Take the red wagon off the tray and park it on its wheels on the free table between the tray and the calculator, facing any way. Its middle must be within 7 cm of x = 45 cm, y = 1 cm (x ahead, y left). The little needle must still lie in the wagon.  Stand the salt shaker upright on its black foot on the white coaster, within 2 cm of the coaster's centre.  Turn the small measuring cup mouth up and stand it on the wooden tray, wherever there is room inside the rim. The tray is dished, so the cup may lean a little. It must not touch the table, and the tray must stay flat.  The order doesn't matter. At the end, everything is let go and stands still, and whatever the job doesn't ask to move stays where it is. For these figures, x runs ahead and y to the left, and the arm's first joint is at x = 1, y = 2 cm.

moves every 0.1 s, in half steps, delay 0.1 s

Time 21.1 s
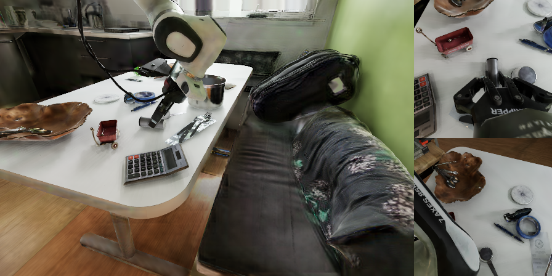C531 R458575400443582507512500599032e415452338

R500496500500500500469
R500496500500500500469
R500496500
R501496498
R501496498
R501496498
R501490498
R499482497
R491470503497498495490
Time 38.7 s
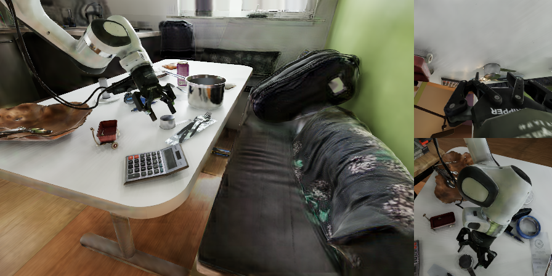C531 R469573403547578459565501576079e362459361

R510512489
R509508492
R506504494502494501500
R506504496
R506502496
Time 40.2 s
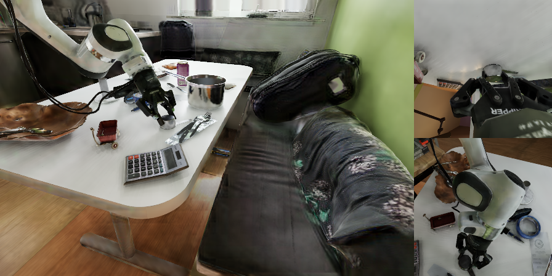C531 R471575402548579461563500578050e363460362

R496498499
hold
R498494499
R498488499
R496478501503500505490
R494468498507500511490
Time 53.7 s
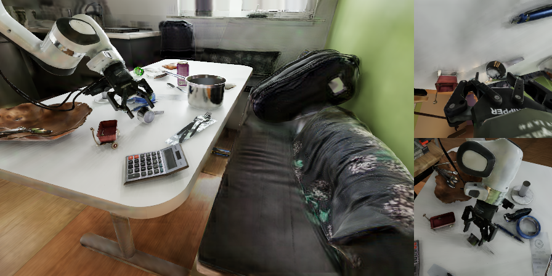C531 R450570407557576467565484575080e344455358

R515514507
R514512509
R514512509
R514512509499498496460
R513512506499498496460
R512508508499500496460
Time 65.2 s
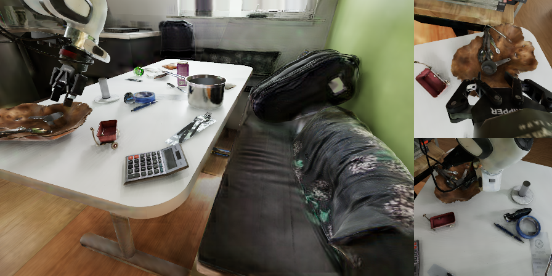C531 R388558397469583453415497552069e379425341

R521418520492498497500
R519438513493498496500
R518456508491498495500
R516476503491498495500
R515488499491498495500
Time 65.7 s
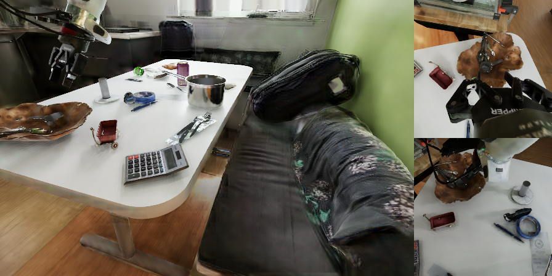C531 R389545401468583454415496552069e378421338

R515494499491498495500
R515496499491498495500
R515496499492498493500
R515496499492498493500
R512498502493498496500
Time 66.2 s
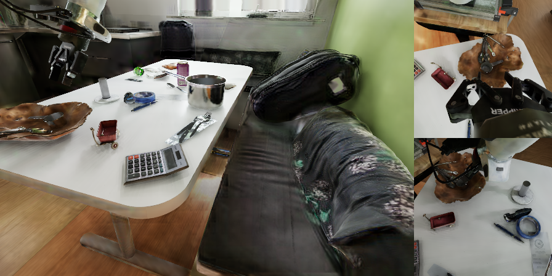C531 R390544401468582453415497552069e378421338

R507502504
R505506504
R501508503
R499506502
hold
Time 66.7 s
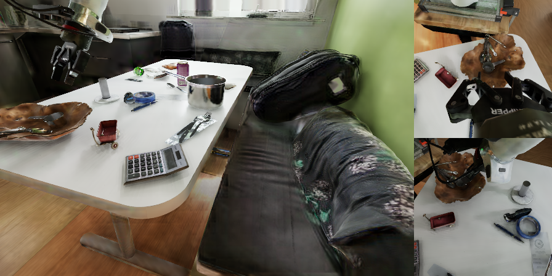C531 R391544401470581450414500552069e379422339

hold
R498496499
R499496497
R499496497
R501496498
R501496498
R501496498
R501496498
R499496497
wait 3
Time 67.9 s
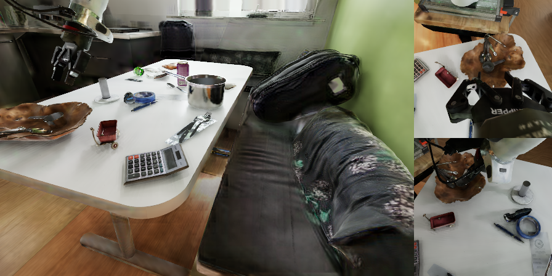C531 R391544401470581450414500551069e379423340

hold
R499502496
R499502496
R499502496
R499502497
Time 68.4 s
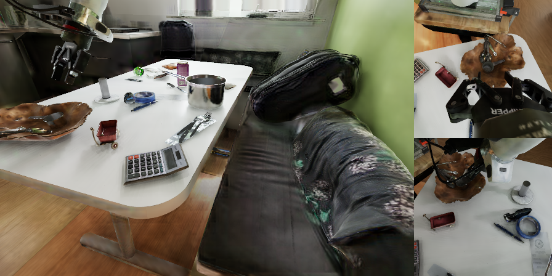C531 R391544401470581450414500551069e379423340

hold
hold
hold
hold
hold
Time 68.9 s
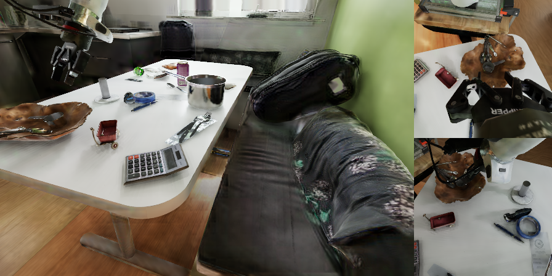C531 R391544401470581450414500551069e379423340

hold
hold
hold
hold
hold
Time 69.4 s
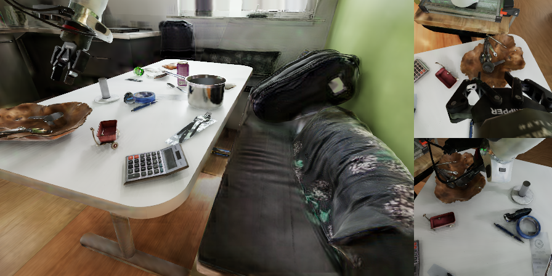C531 R391544401470581450414500551069e379423339

done
